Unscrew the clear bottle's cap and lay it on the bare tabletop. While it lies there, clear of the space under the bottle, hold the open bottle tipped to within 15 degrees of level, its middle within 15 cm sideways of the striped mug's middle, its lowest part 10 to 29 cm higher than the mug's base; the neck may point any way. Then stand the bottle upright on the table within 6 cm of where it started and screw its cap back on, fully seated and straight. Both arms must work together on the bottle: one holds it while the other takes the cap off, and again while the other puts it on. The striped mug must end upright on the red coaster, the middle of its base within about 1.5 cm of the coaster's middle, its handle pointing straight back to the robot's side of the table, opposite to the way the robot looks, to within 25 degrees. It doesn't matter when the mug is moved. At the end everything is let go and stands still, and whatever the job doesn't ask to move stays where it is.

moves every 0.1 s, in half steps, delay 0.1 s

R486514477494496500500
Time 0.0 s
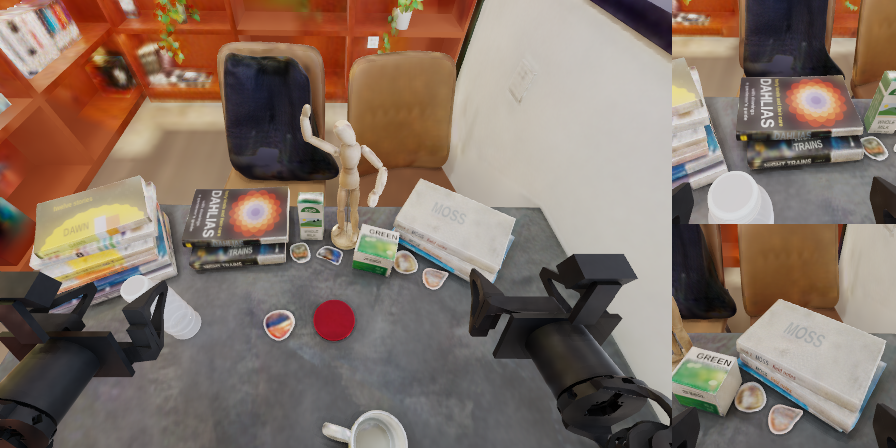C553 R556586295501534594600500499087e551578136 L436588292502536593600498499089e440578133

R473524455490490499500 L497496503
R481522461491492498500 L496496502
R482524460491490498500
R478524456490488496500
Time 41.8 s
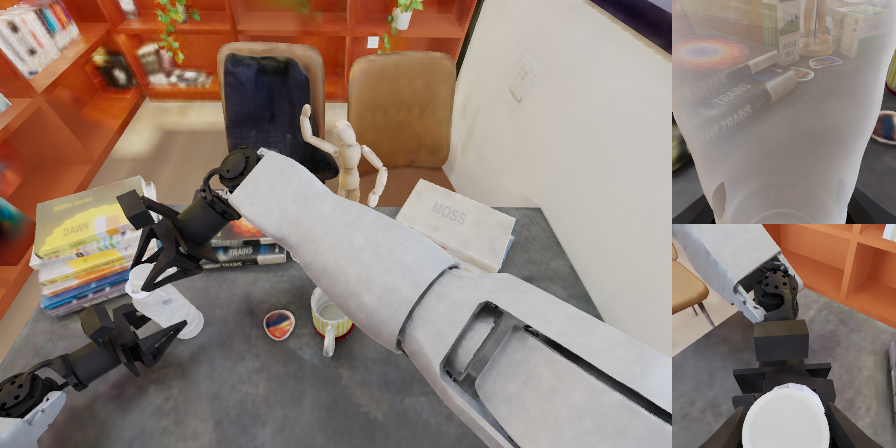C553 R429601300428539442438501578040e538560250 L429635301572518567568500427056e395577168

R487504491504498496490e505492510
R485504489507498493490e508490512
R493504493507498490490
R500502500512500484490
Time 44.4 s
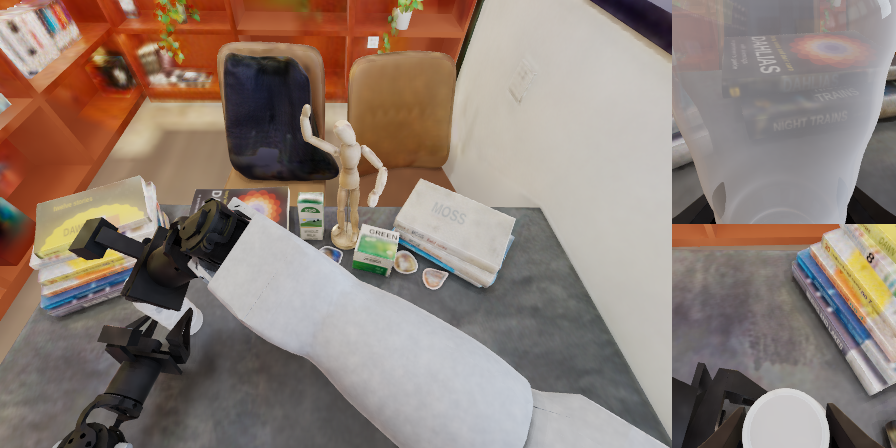C553 R426606299421562503505500600040e554575231 L427635302510518598599501490056e423582149

R499500499500532500490 L500502494500468497490
R500502500499524499490 L496502496500478500490
R500500500500518500490 L498502496500484500490
R500500500500512500490 L498502496500488500490
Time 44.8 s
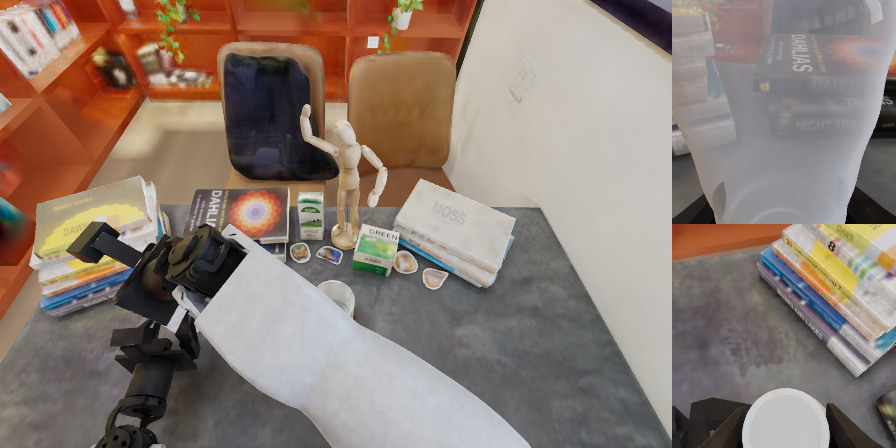C553 R426606299423562518523500597040e552580221 L427635302491518598600500509056e434583148

R500500503500512500490 L497502497500490500490
R500500503500510500490 L497500497500490500490
R500500503500510500490 L497500497500492500490
R500500503500510500490 L499500499500492500490
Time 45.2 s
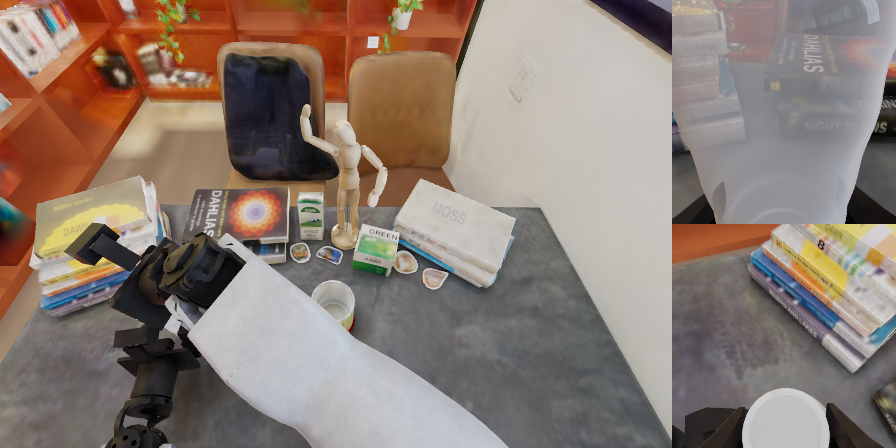C553 R426606299424561523529500596040e550581217 L427635301485518597599500515056e437584148

R500500503500510500490 L499502499501492499490
R500500500500500500490 L500500500500500500490
L500500500
R502498504
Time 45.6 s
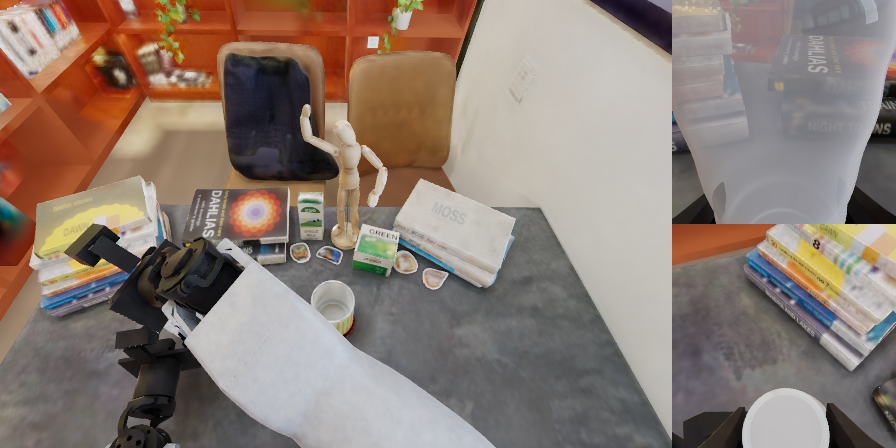C553 R426606299425561524531500595040e549582216 L427635301483517597599500517056e439584148

hold
hold
R499496501500502500536 L500500500500500500535
R499498501500502500536 L500500500500500500535
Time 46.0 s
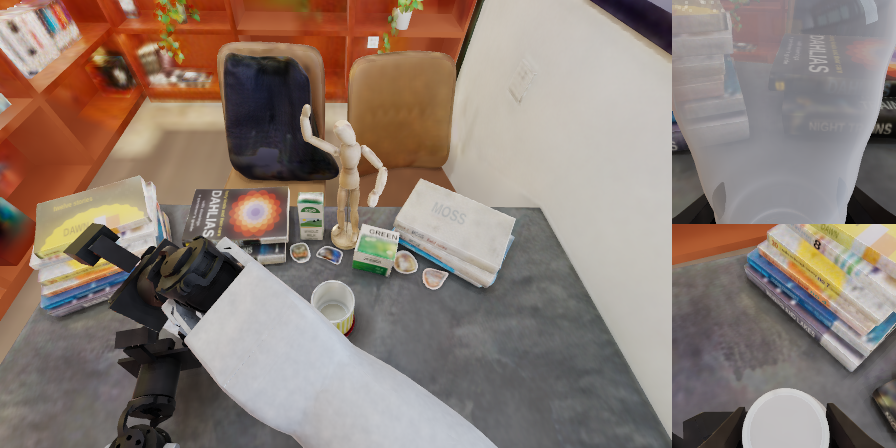C553 R426606299425561524531500595040e549582216 L427635301483517597598500517057e439584148

R499498501500502500534 L500500500500500500531
R499496499499500501514 L497500500500500500511
hold
hold
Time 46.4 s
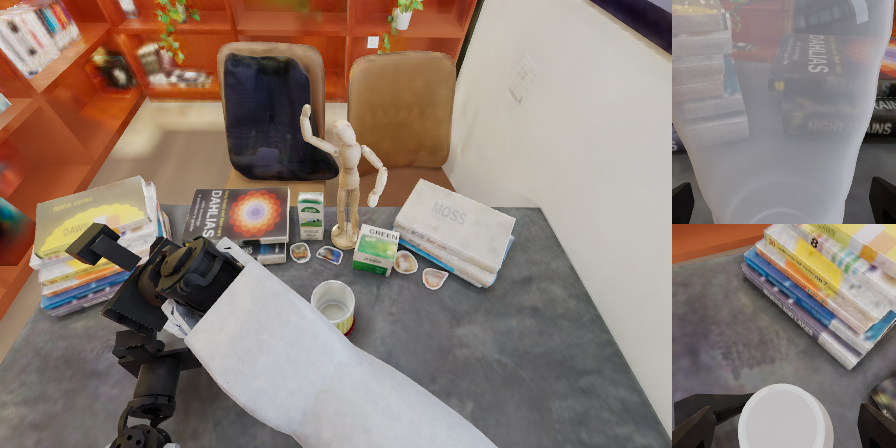C553 R426606299425562525532500595072e550582216 L427635301483517597599501517088e439583148

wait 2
R519482493 L506490473
R538462488 L510482444
R545446486 L512478427
R546454493 L513484428
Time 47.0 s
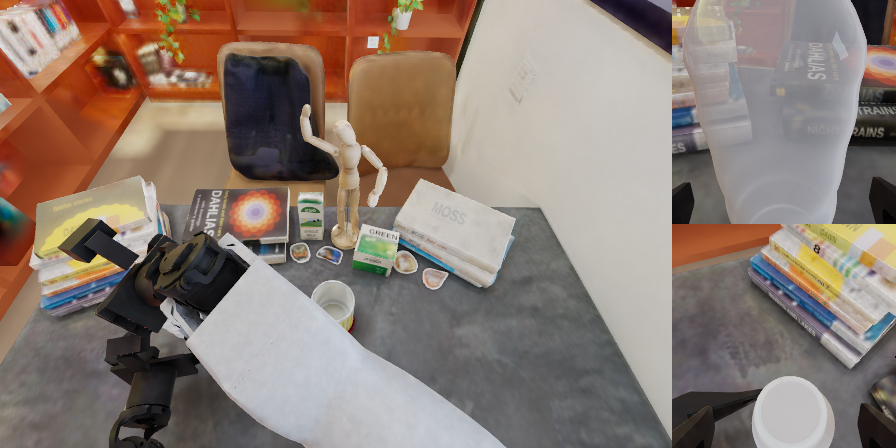C553 R429600298425561525532501595072e552582215 L428631296483517597598500517088e439582143

R535460491 L513482444
R525468490 L509480460
R514482494 L504490477
R497472500 L503472500
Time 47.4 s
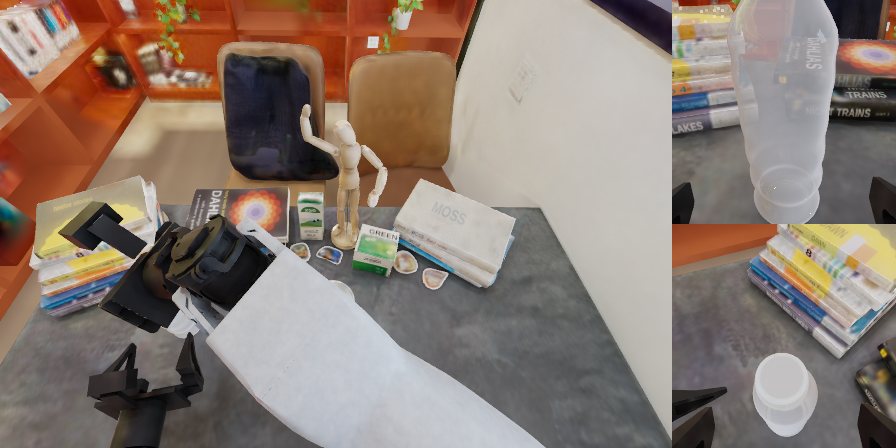C553 R435593296425561525532500595072e557582215 L429629286483518597598500517088e439578133

R483452504 L499450516
R485458505 L499454516
R485466505 L499480507
R495490503
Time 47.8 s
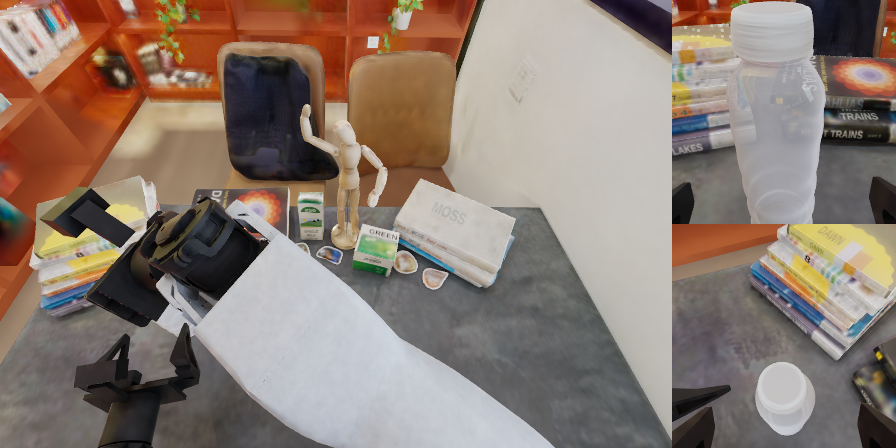C553 R434587297426562525532501595072e556581217 L430621288483517597599500517088e439577132

hold
hold
hold
hold
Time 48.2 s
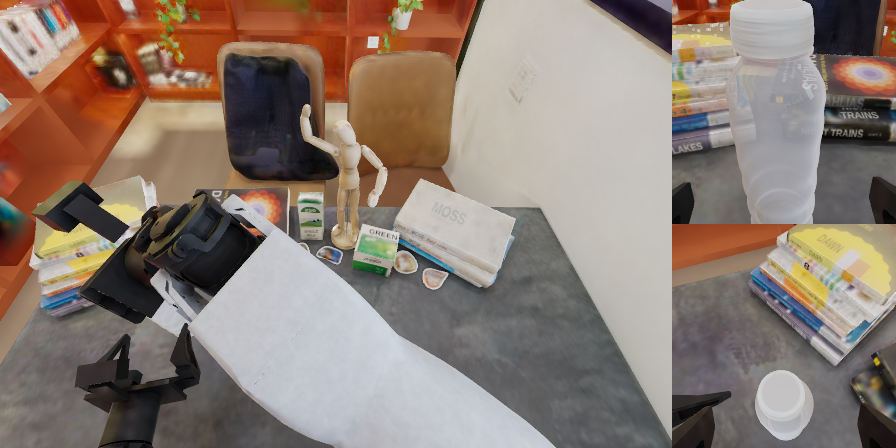C553 R434587297425562525532501595072e556581218 L430622288483517597599500517088e439577132

hold
hold
hold
hold
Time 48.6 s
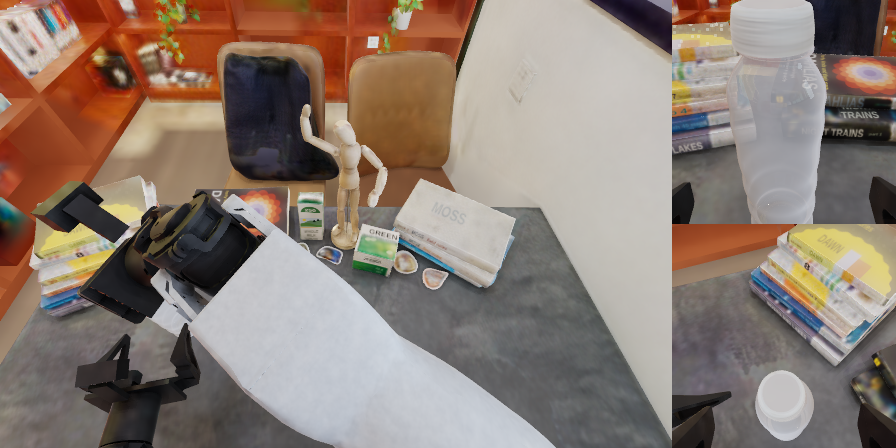C553 R434587297425562525532501595072e556581218 L430622288483517597599500517088e439577132

hold
hold
hold
hold
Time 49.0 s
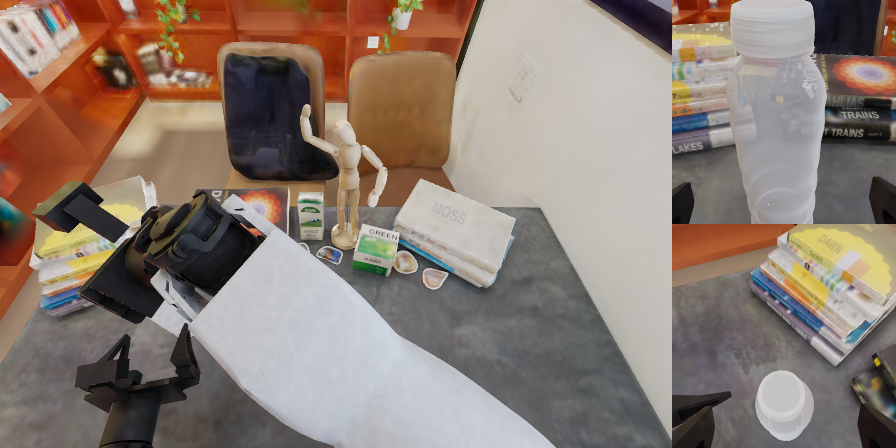C553 R434587297425562525532501595072e556581218 L430622288483517597599500517088e439577132

hold
hold
hold
hold
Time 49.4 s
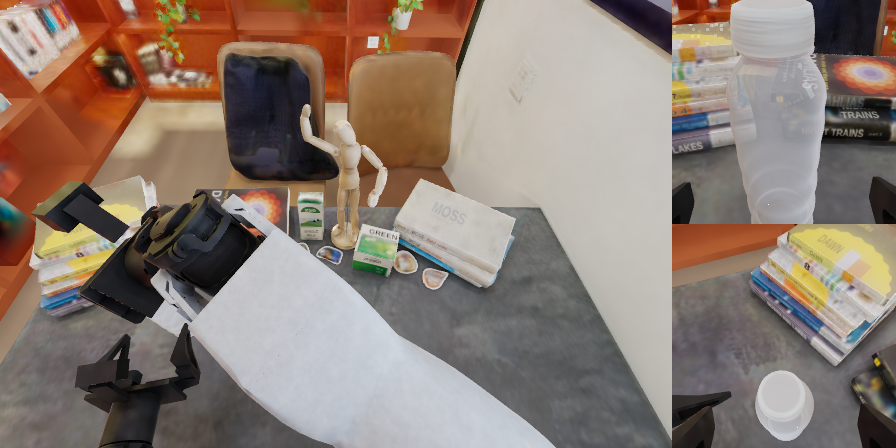C553 R434587297425562525532501595072e556581218 L430622288483517597599500517088e439577132

done
